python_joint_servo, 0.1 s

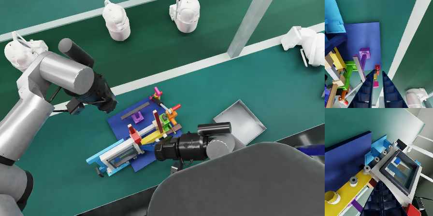R joints 5 -20 24 -108 -63 47 86, 289 46 94, 33 82 -47, -31 56 77, 0. L joints -73 43 -58 -75 83 76 -55, 466 86 166, 5 -22 -97, 98 18 1, 16. Camera 144 23 878, 31 -11 -94, -33 -95 0
right.servo_j([0.079, -0.347, 0.415, -1.893, -1.107, 0.829, 1.502])
right.gripper.move(0.000)
left.servo_j([-1.267, 0.743, -1.015, -1.308, 1.445, 1.325, -0.952])
left.gripper.move(0.016)

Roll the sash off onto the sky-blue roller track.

right.servo_j([0.076, -0.338, 0.434, -1.894, -1.081, 0.822, 1.516])
left.gripper.move(0.015)
